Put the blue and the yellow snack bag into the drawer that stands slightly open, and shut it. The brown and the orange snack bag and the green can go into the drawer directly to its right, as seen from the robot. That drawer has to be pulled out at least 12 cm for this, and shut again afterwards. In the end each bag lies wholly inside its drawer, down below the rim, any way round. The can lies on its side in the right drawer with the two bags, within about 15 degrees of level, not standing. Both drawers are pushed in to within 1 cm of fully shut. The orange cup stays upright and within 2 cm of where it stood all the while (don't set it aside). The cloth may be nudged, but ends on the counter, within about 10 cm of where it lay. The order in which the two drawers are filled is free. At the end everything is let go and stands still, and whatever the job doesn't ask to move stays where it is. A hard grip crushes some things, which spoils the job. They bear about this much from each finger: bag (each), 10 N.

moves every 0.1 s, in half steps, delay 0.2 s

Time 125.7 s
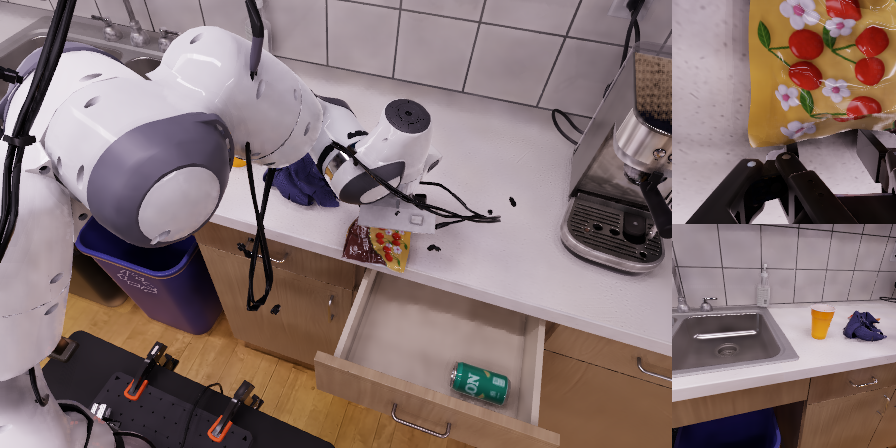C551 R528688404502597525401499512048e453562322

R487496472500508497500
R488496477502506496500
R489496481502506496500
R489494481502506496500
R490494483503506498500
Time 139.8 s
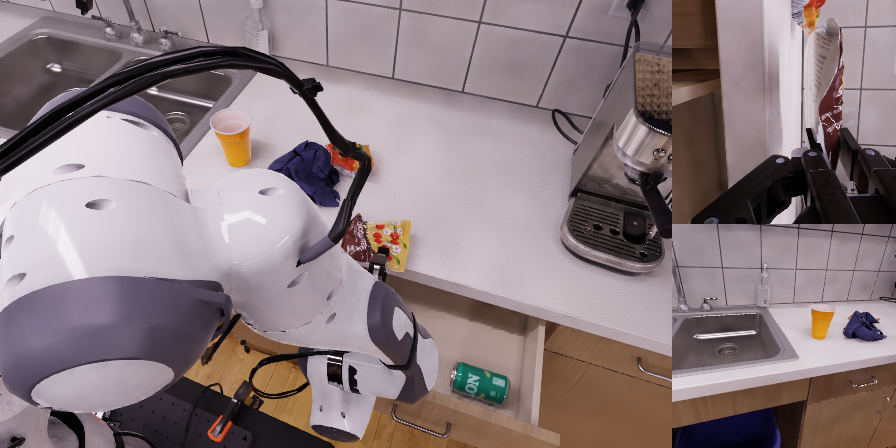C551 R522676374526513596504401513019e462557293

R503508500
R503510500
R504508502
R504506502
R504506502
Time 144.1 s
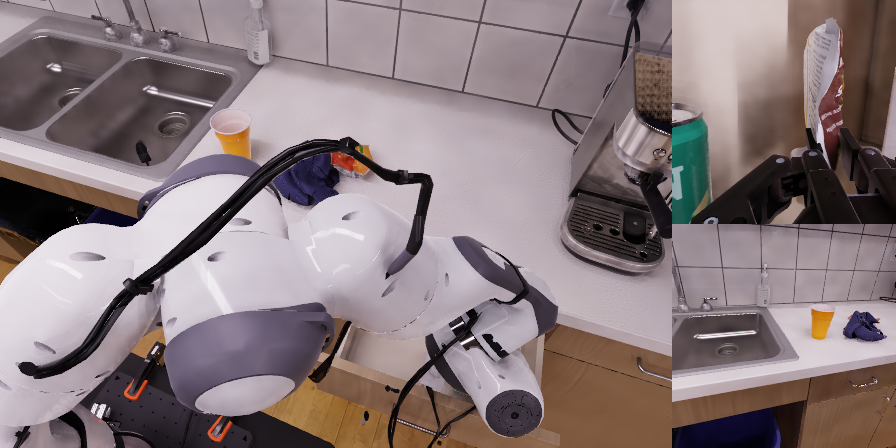C551 R572706352519569570519427566019e479577298

R506526525
R506526525
R506524525
R506526525
R506526525
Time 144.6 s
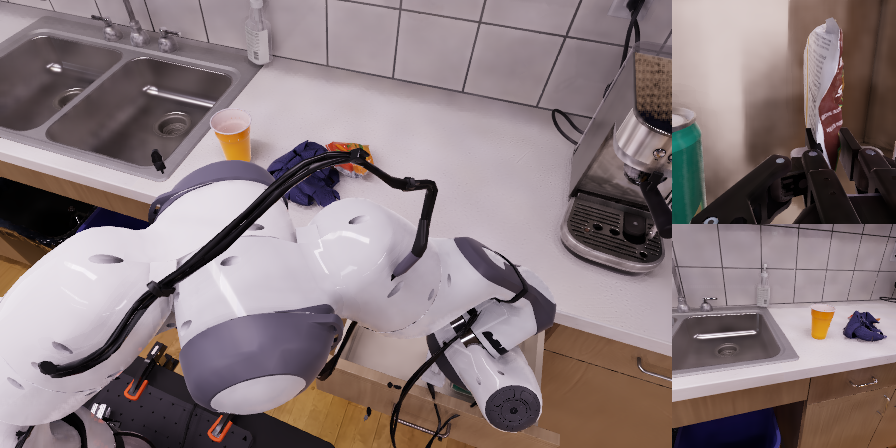C551 R573708355519569570519427566019e480580299

R505524524
R503520520
R503516518
R502514516
R501512514
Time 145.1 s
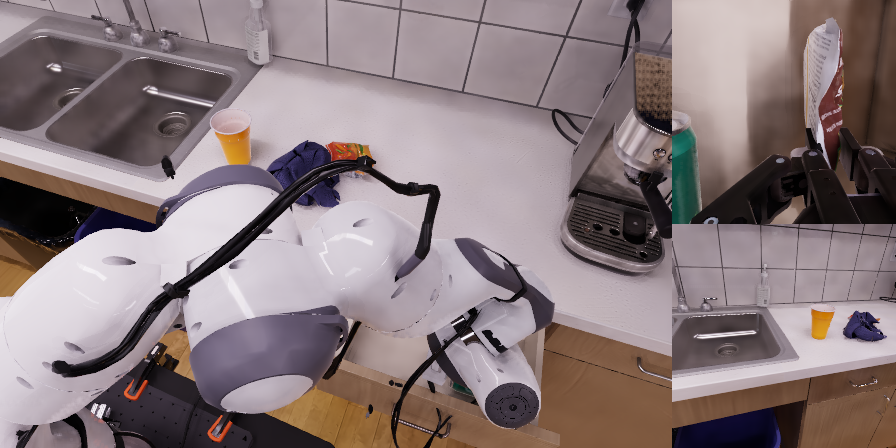C551 R574710356519569570519427566019e481582300

R499512516
R499512513
R500510510
R501506504
hold
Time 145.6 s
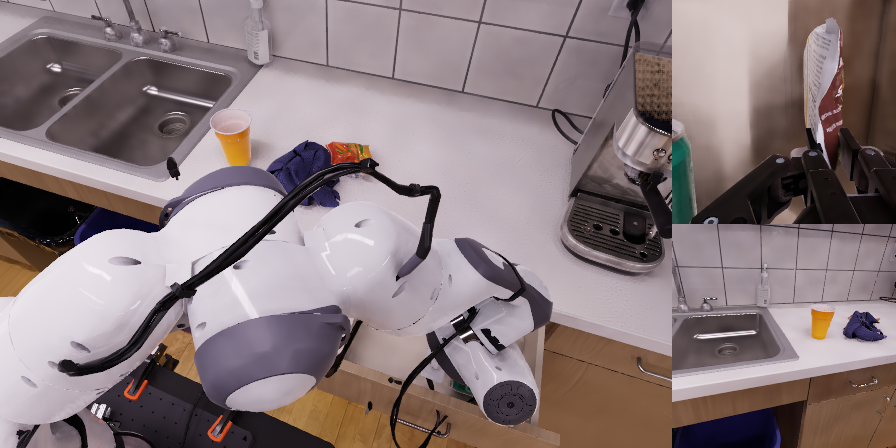C551 R573712358519568570519427566019e481583301

hold
R500496497
R500496497
R499498498
R498498497
R498498497
R498498497
R498498497
R498498497
R498498497500500500516
R499498498500500500516
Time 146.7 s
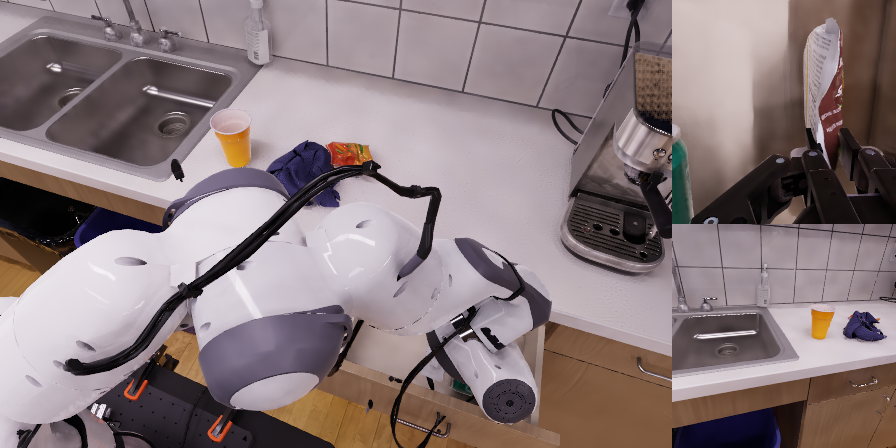C551 R574712358520568570519427566019e482584301

R497498500500500500513
R497498500
R497498500
R497498500
R497498500
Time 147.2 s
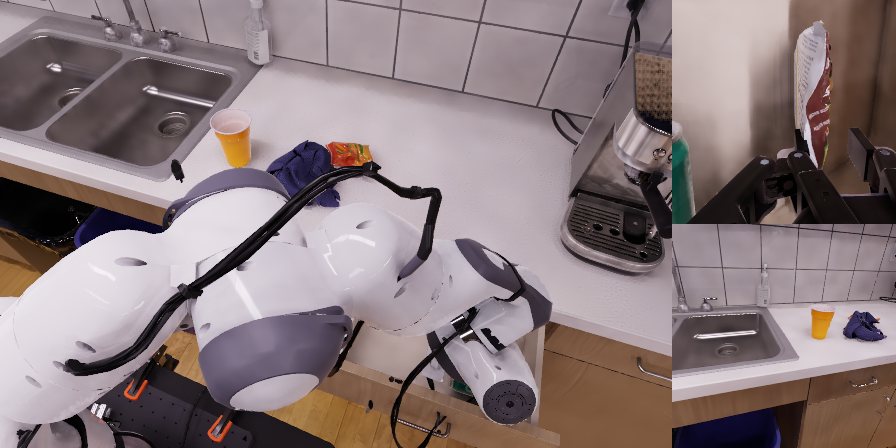C551 R574712358520568570519427566035e482584301

R497498500
R497498500
R497498500
R497498500
R497498500
R497498500
R495504496496500501500
R494510492490500503500
R492518486482500506500
R490524483476498508500
R489528481472498508500
R489530478470500510500
R488528474468500511500
R488526469468500511500
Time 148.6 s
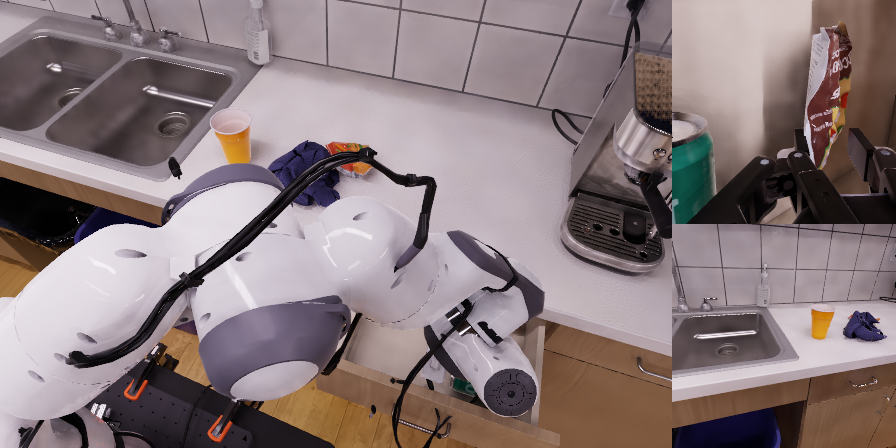C551 R573715355518576562521435573035e481584304

R485508452465500510500
R479488438465500510500
R480450445470496507500
R479414458478492504500
R477380472483488500500
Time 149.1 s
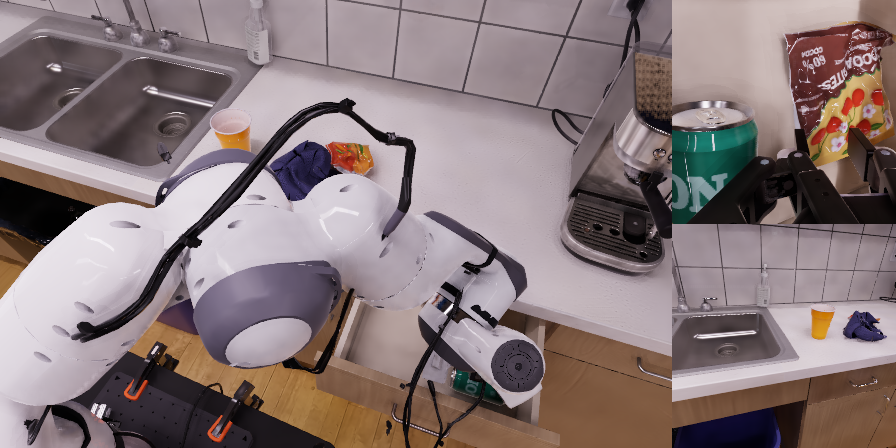C551 R572717348514586549523449583035e478582309

R473360480487486499500
R460348497488484501500
R452346508490482503500
R443372524490472500500
R442400535489462495500
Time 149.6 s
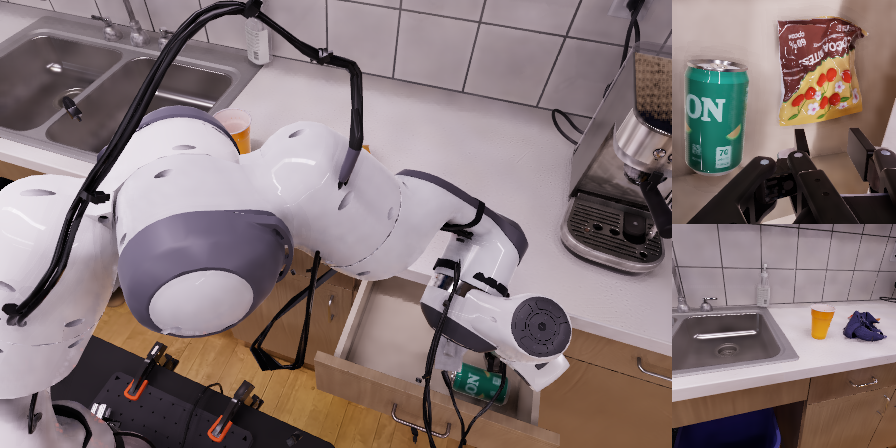C551 R571692344515590541514457589035e467567308

R436426552488454494500
R434440563487448492500
R434444573487444489500
R435442577487444489500
R435440580489442488500
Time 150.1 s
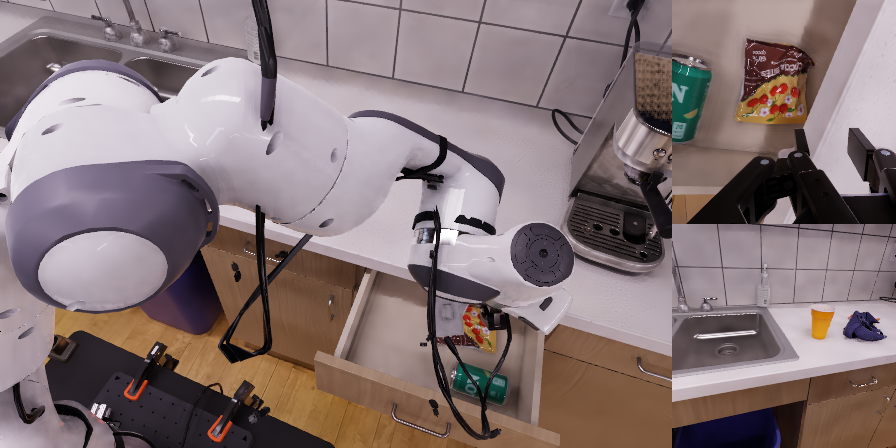C551 R562675355511591540488462591035e456557307

R435436580489442488500
R438436581488442487500
R439436579488442487500
R441446575489446488500
R446454572489450488500
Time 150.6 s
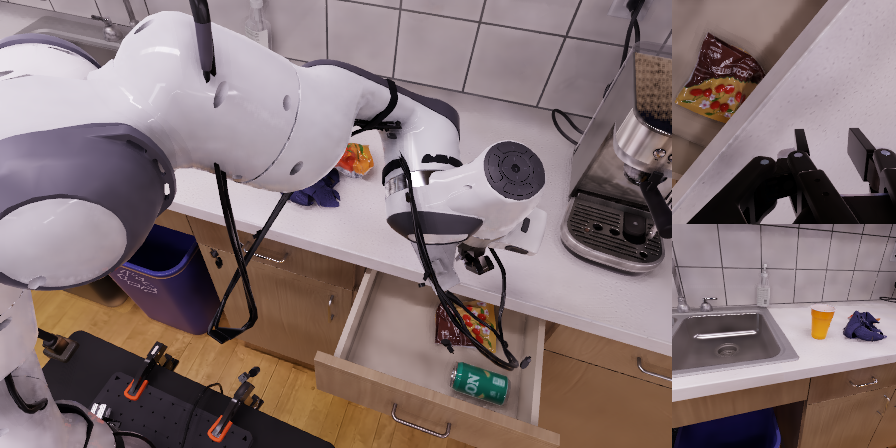C551 R552663372507592538454469583035e449552308

R458468558490458490500
R461476558490462493500
R460482564490464493500
R460484571488464494500
R460488581488466494500
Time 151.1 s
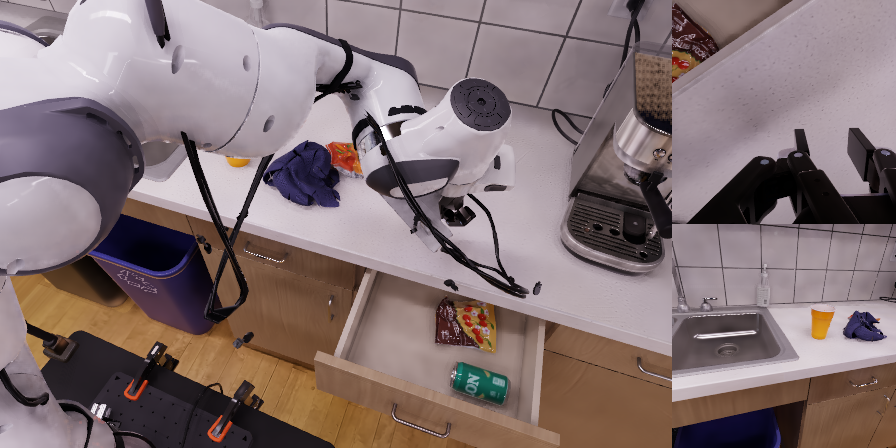C551 R542656386504593536433476570035e443550309

R461494583488468494500
R464500586488468494500
R479504563489476495500
R483512565489478495500
R484516569486476495500
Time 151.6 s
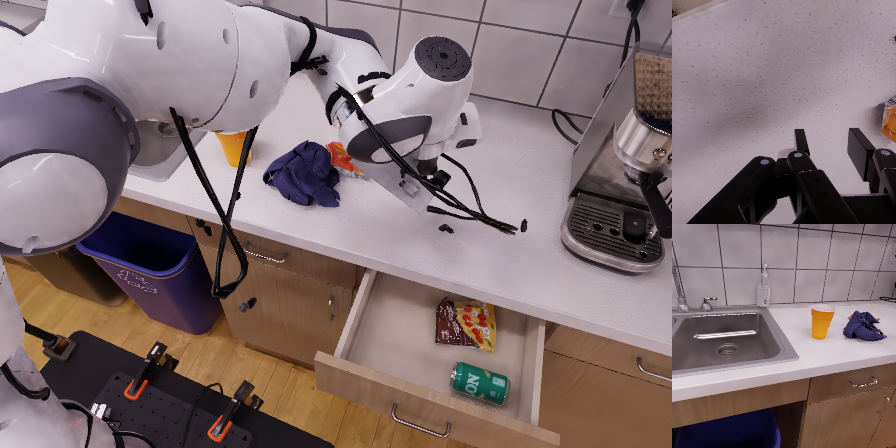C551 R532653401503594534420482558035e441550312

R479518580486474495500
R486518569489480495500
R484518573489480495500
R483520575488480494500
R480518584485476493500
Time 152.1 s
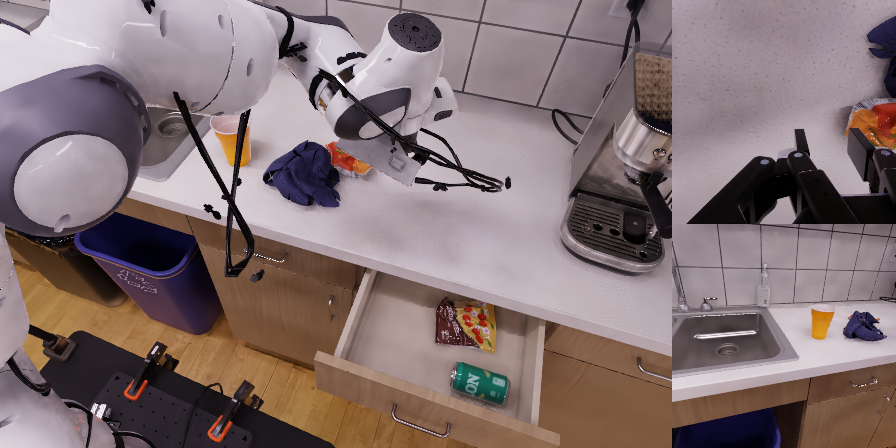C551 R525654412502595531413486548035e441552317

R486518569486482495500
R486518575488482494500
R484520576488482494500
R478520585486480495500
R485518571488484497500
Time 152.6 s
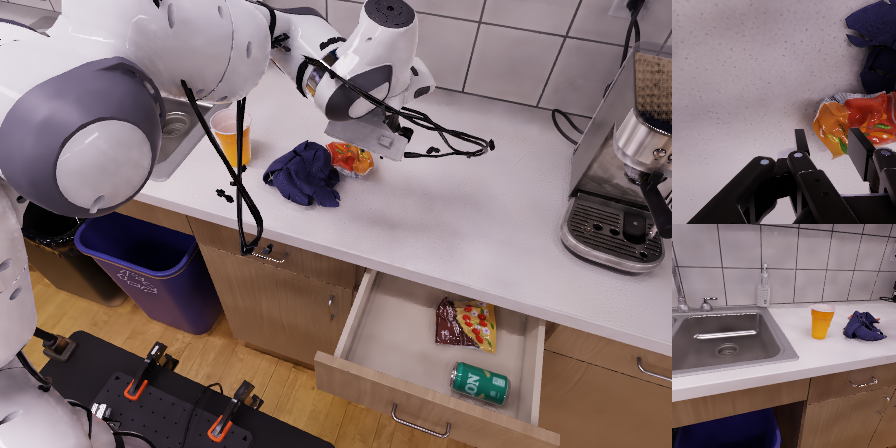C551 R518655425502596528407491536035e441555323

R486518575486484495500
R486520575488484494500
R486520575488484494500
R486520572488486494500
R490520564488488494500
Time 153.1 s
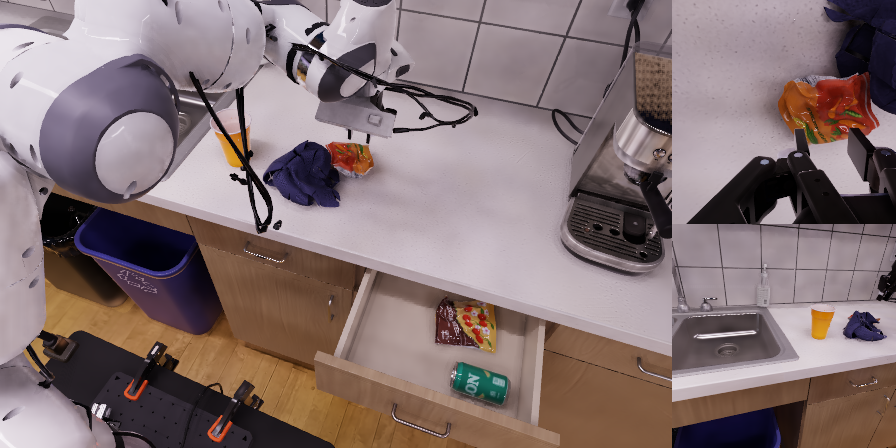C551 R511656437501597526403495525035e441560329

R496518555489490495500
R501516546489492495500
R506516535489496495500
R507516530490496497500
R507516527490498497500
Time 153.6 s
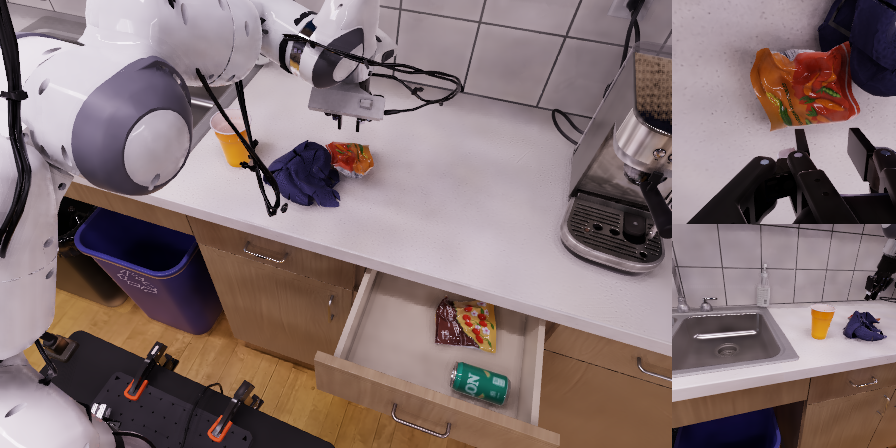C551 R507657446501597524402497517035e442564334

R505514526490498497500
R505514526492496496500
R502514526492496496500
R504516522492498496500
R507516517490498497500
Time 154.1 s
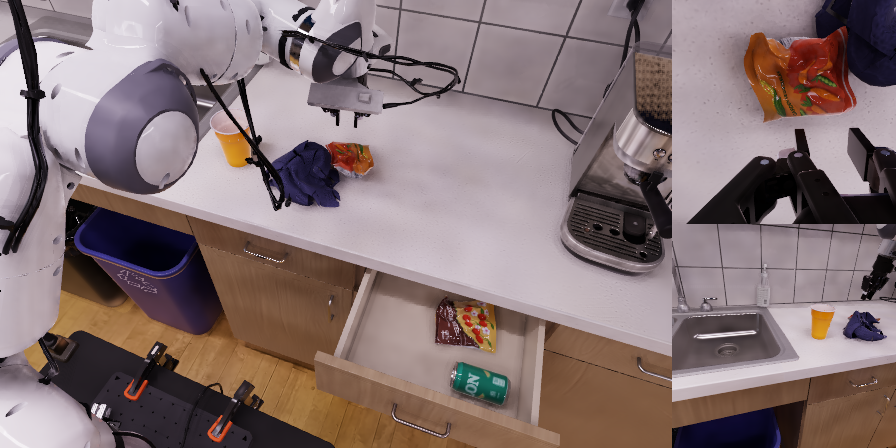C551 R506657449501597523401498515035e442566336

R511516512490500497500
R512514509490500497500
R512514509492500496500
R510514507492502496500
R510510510495502496500
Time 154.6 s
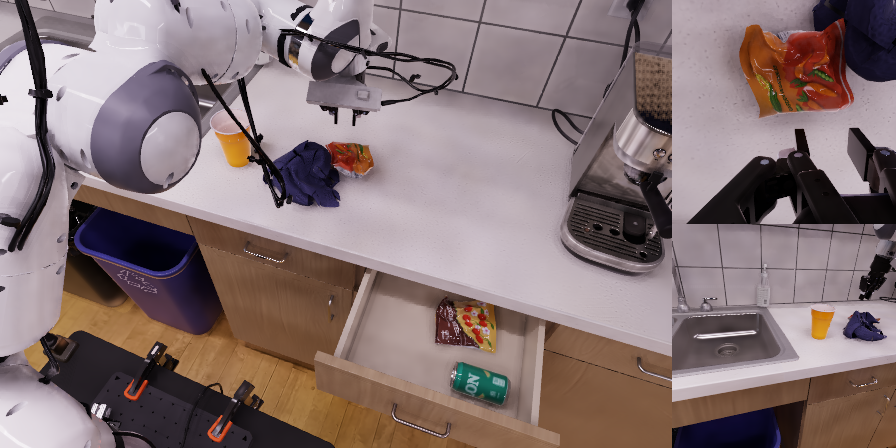C551 R505658450501598522401498513035e442567337

R508502511
R507494510
R506490505
R506490501
R503494498
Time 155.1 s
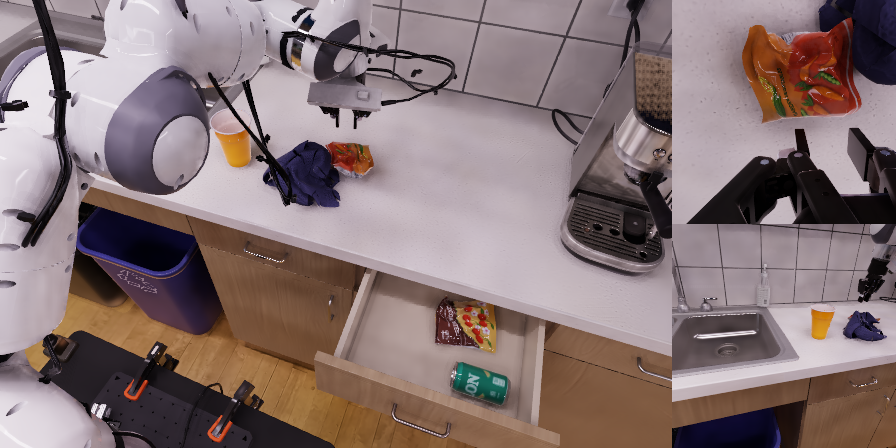C551 R506660451503598519401500514035e443570339

R502498496
R499500496
R498502497
R498502497
R498502497
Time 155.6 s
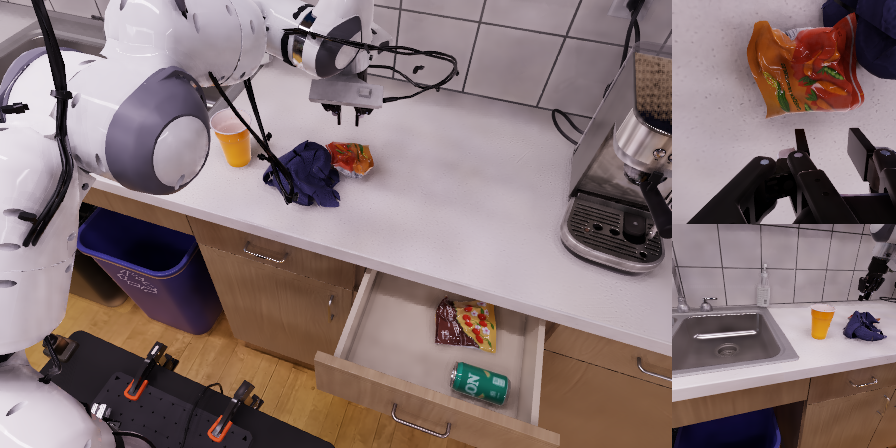C551 R507659452503598519401500514035e443570339

R498502497
R498502497
R498502497
R498502497
R498500497
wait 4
R500508510501498502525
R501518522501498502525
R501538542503496500522
R505554561503494500513
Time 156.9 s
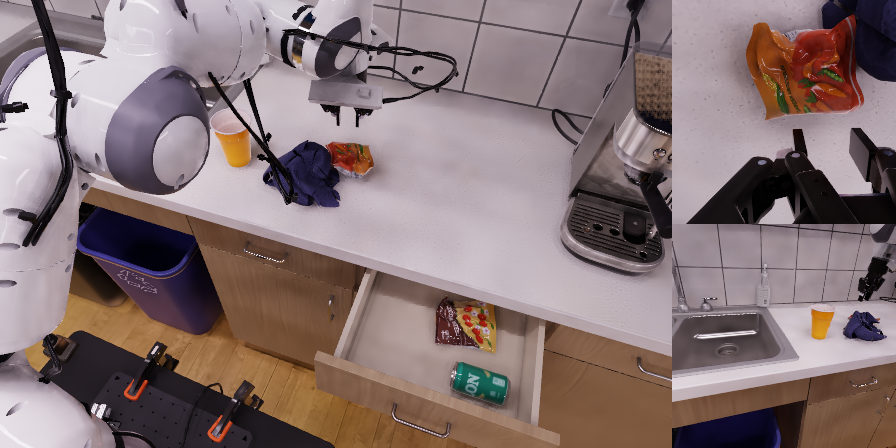C551 R507660451503598519401500514047e443571340

R510564577504492499505
R514570587506492501500
R516574575506494501500
R516574563506494501500
R517572550506496501500
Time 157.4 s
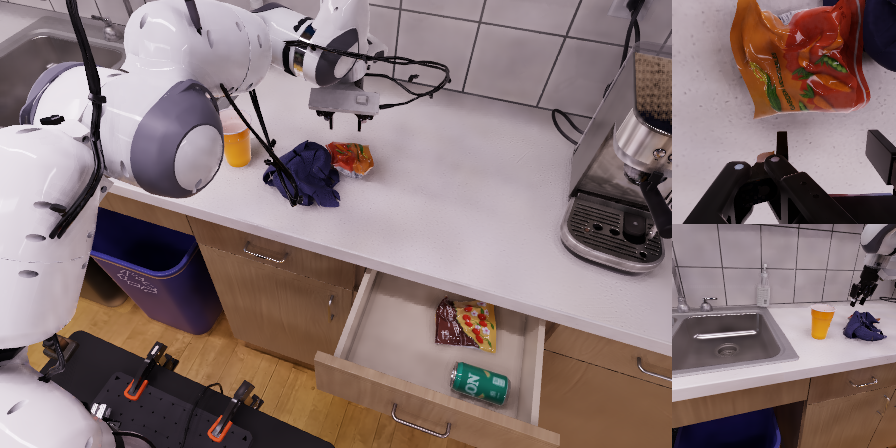C551 R506670459502598519401500511060e445579345

R515570544506496501500
R515560541507496500500
R512554541509496498500
R512538531509496498500
R511526522509496498500
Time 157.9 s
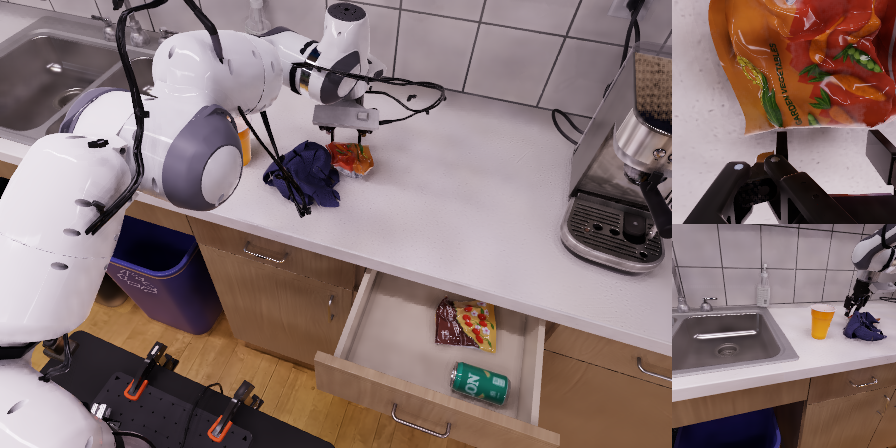C551 R507683462502598517401500511060e447589350

R509512513507496500500
R509504506507496500500
R506502501507492500500
R502502496506488501500
R498502487503480500500
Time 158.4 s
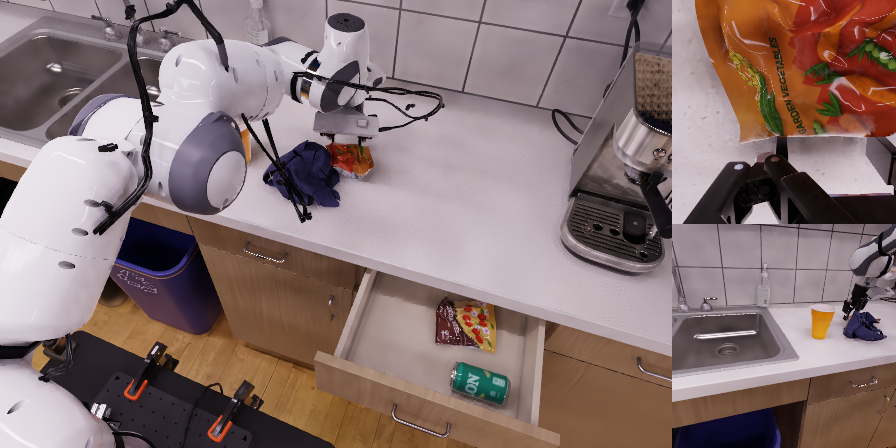C551 R507686462502598518401501511060e447591350

R493498480501474502500
R488494474498468501500
R484492467497464502500
R483490453497462502500
R482490441498460504500
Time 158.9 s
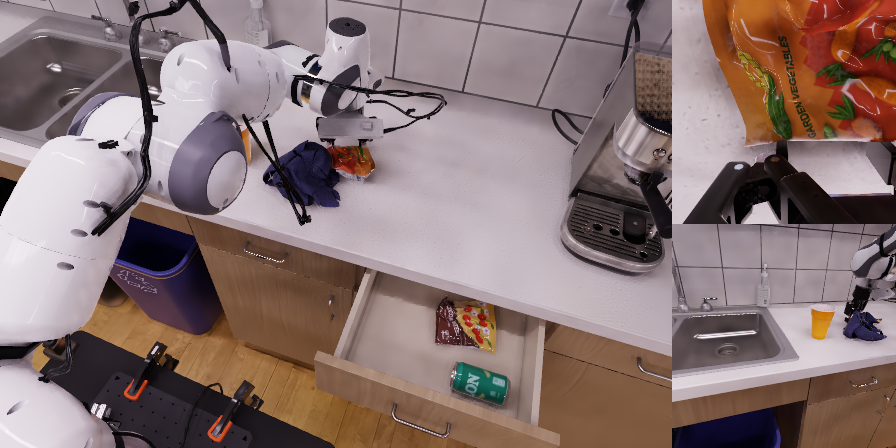C551 R506688460501599516400502497060e448589349

R488490427498458504500
R491488417500458503500
R501488407501462502500
R509486401504468502500
R507488425506476501500
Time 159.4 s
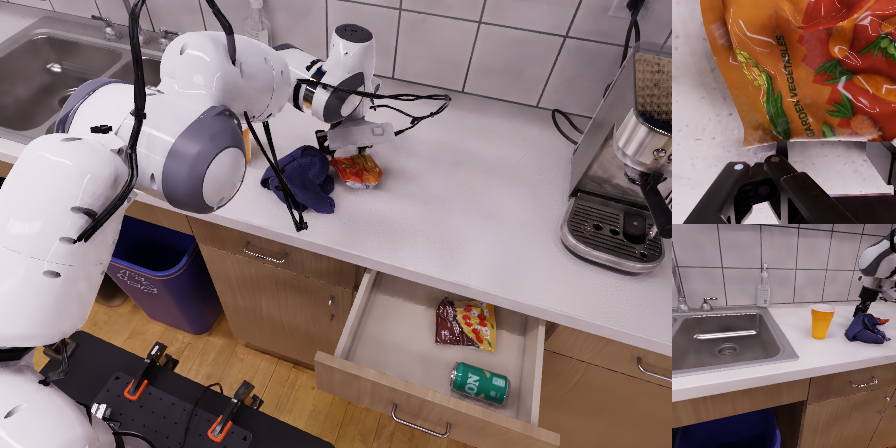C551 R506688448496599513403499474060e449582344

R513488426506486501500
R518488427507494500500
R514488445507496500500
R521488440507506500500
R528488437507514500500
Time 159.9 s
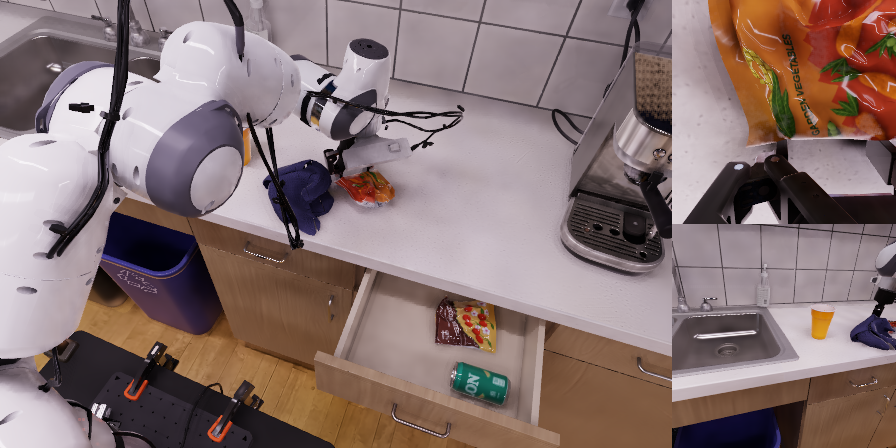C551 R510688435495599511405499468060e451575338

R522488452507514500500
R523488451507522500500
R526488451507528500500
R528488450507534500500
R529488449507538500500
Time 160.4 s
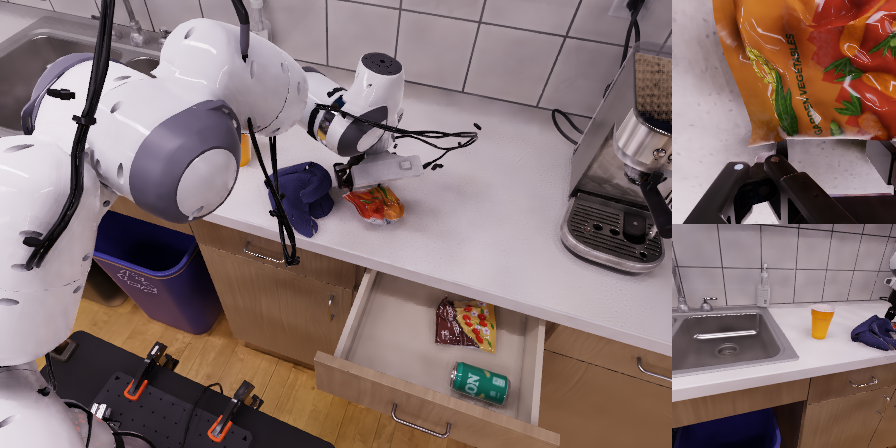C551 R516688423496599512403499477060e452569332

R528488450507540500500
R525488449507540500500
R520488453507538500500
R517488455506538498500
R514488462506534498500
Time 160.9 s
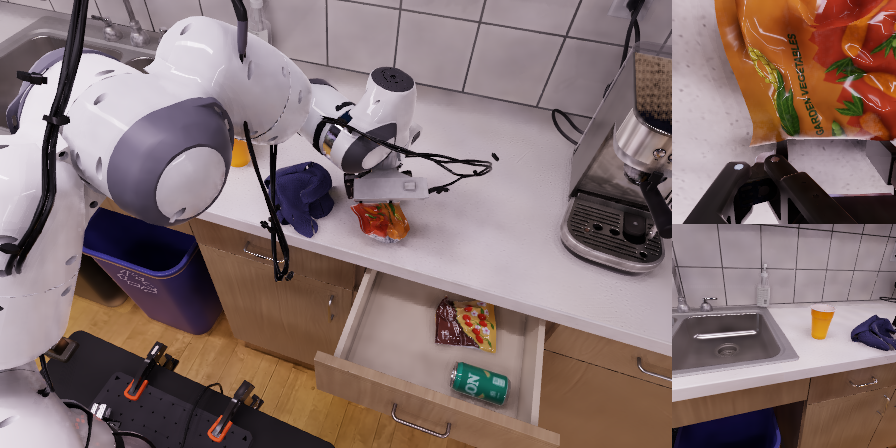C551 R522688414499599513400499497060e451566329

R510488470506530498500
R506488478506524498500
R505490484506520498500
R503490488506518498500
R502490489506518498500
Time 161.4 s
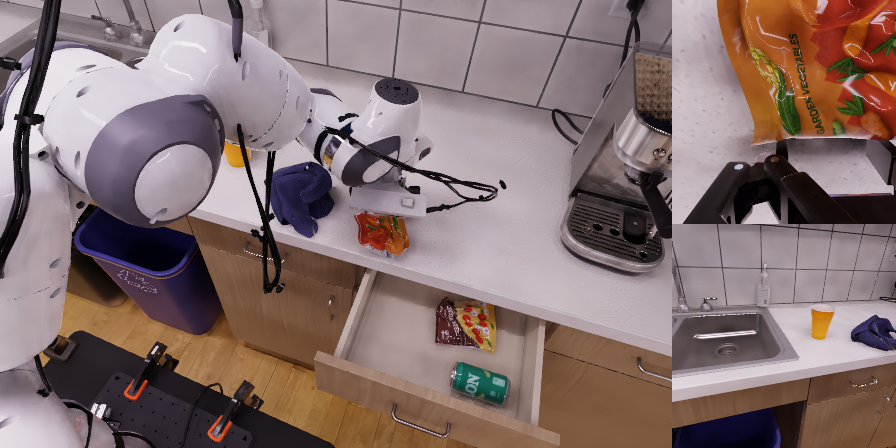C551 R525688405502599512401500517060e450563327

R502490489506518498500
R502490489506518498500
R502488489506516498500
R503488488506516498500
R505488489506516498500
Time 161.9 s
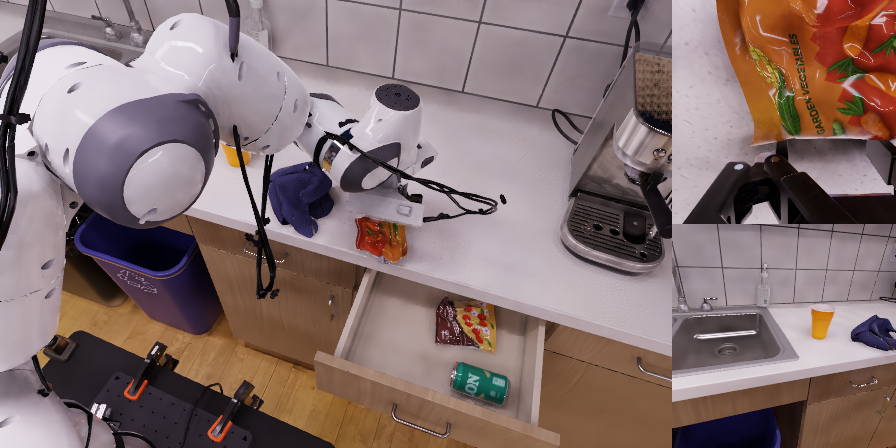C551 R526688402503599512403500526060e449562326

R505490489506516498500
R502490496505512496500
R498490501505508496500
R498490507505506496500
R499490508506504498500
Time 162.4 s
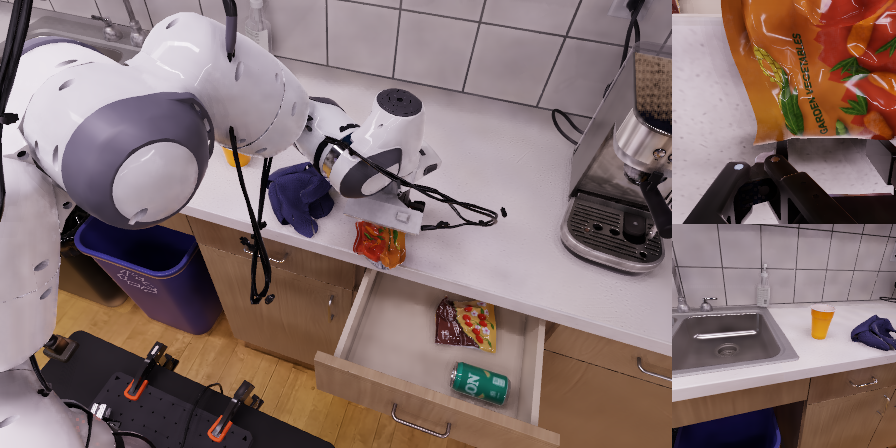C551 R526687399504599512405500532060e449561325

R500490507506504498500
R502490509506504498500
R500492507
R499494506
R498496504
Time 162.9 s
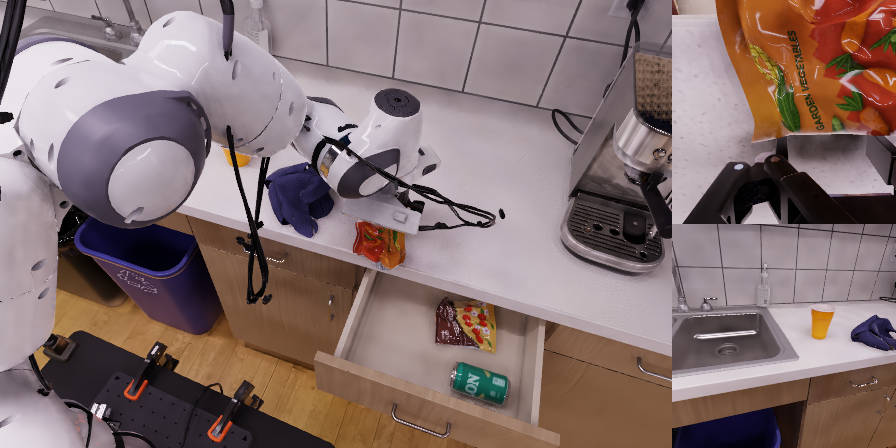C551 R527687399505599514406500534060e448560324

hold
hold
hold
hold
R500486503504498499518
R501470504509498498518
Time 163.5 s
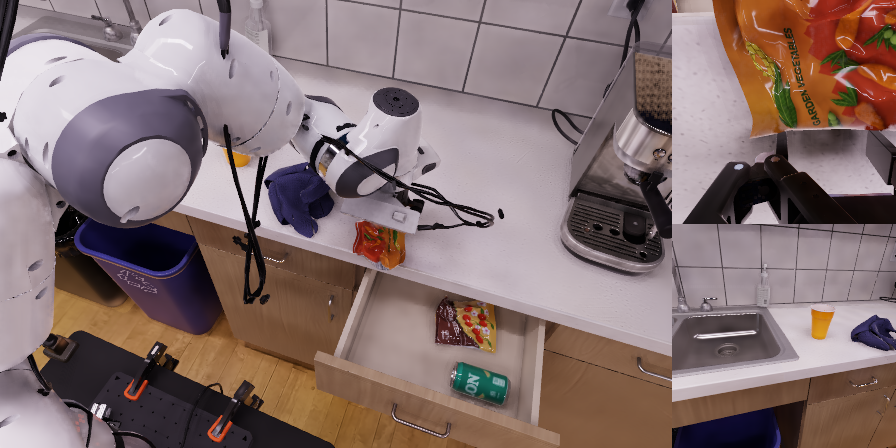C551 R526686400505599514406500535060e448560324

R500444507514496499515
R500424507520494500506
R502406503524492499500
R503396500529492499500
R498416487528500502500
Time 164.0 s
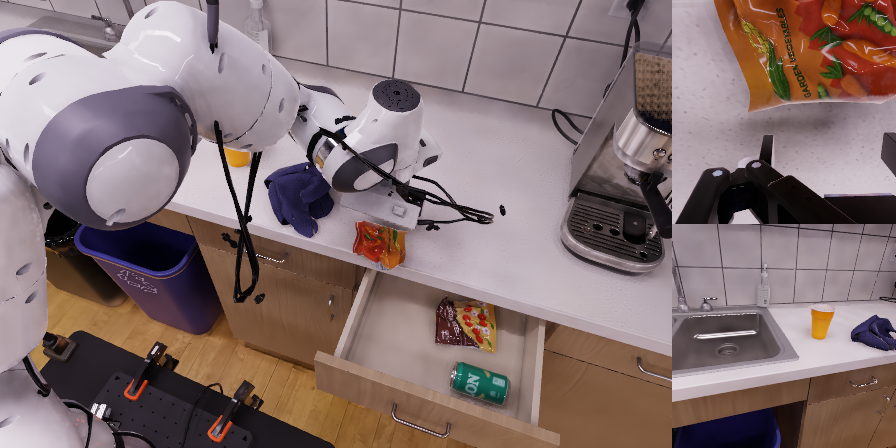C551 R527677402506597523407497536079e446556320

R491438474526508505500
R485468459527518510500
R481486450527524513500
R479494444528528514500
R479492441529532516500
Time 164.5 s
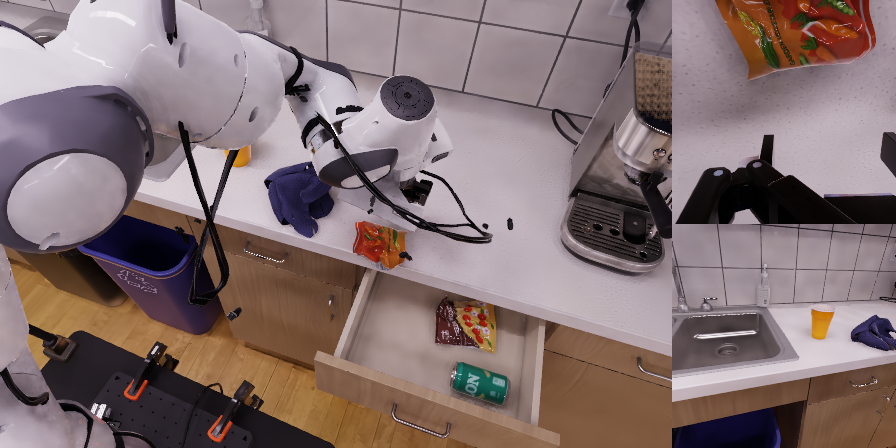C551 R526665399505591541412485544078e442550311

R479488441529532516500
R477486442529532516500
R479482444529532513500
R478482447529534513500
R479482448529534513500
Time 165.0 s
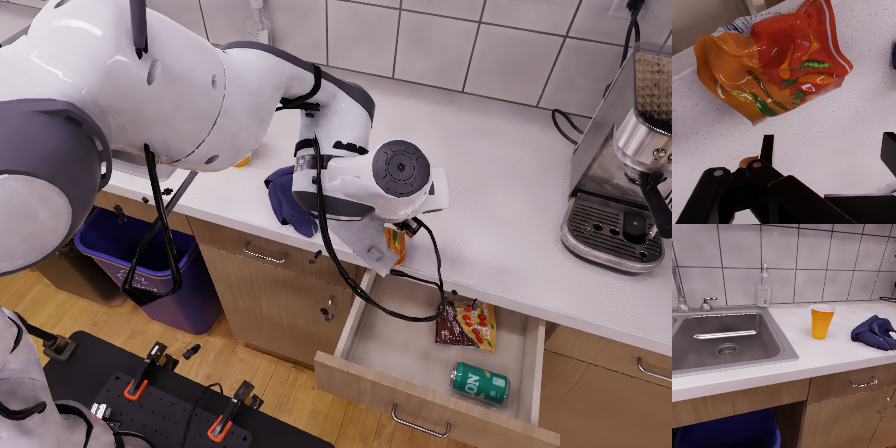C551 R522665389506582557429464560078e438546304

R479480448529534513500
R482482451531532515500
R482484456535530517500
R484488465537526520500
R486490468540524520500
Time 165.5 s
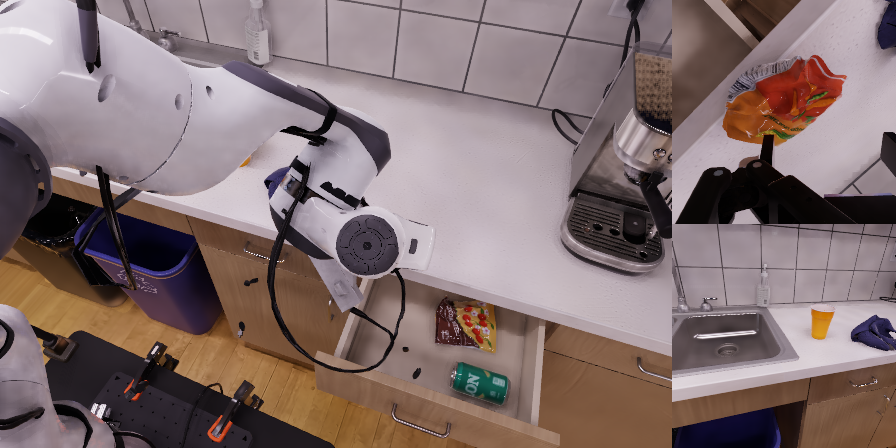C551 R519665379513573567450447568078e433543299

R492492472541524522500
R494492472541524522500
R495492474543524521500
R498492474543524521500
R500492473541526519500
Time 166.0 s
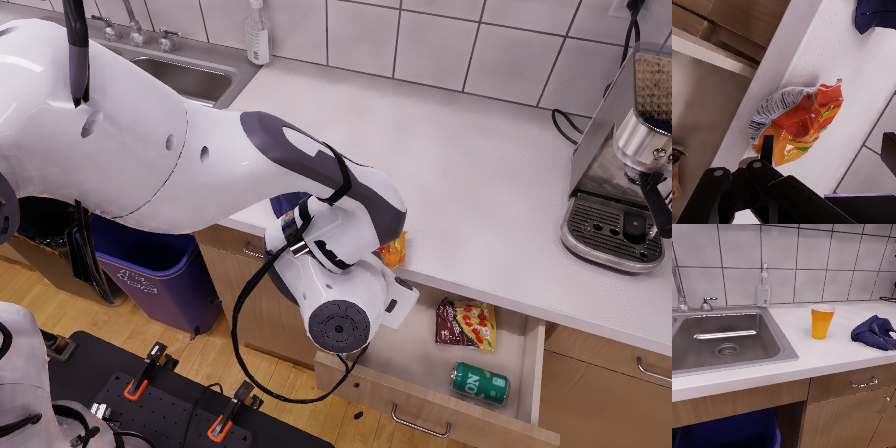C551 R514668370517559579478424562078e432542295

R503494473541526519500
R506494478539524516500
R509496481536524516500
R515510494531516512500
R520520503525510507500
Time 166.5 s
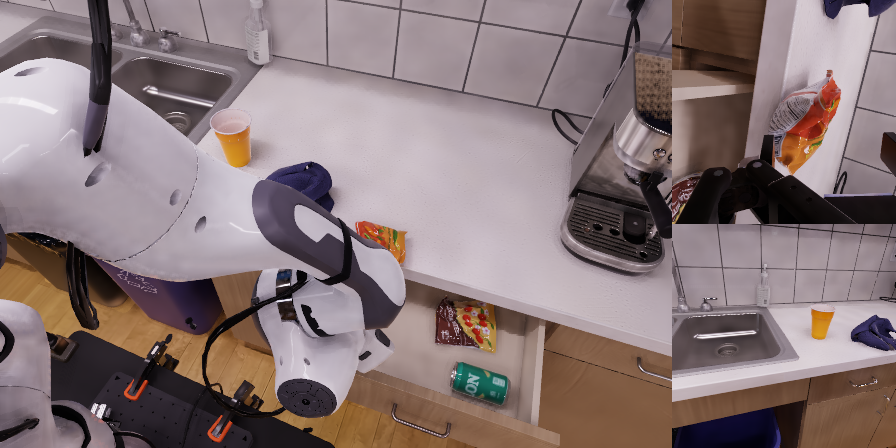C551 R511670364525544586502411545078e434543293

R524526509521506502500
R527528513517502500500
R529520513515502497500
R534514512514500495500
R539508513512500493500
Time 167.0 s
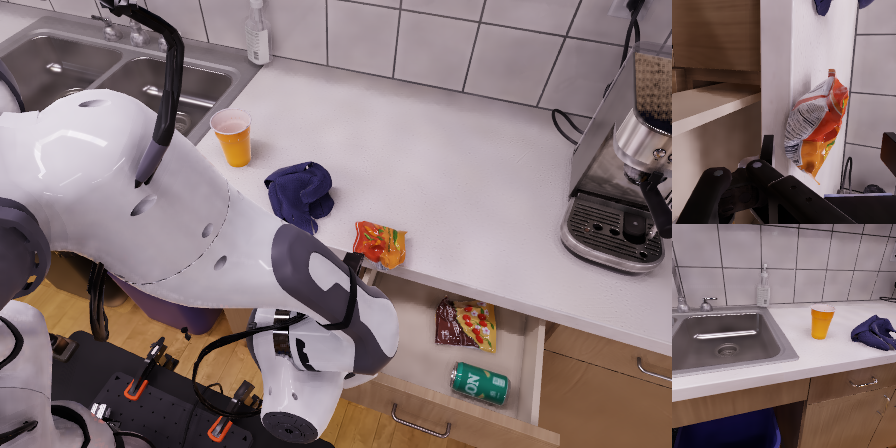C551 R509676363526538589511408536078e440545294

R539508513511500492500
R539510513511502492500
R539512513512502493500
R538508512510500493500
R538504512508500491500
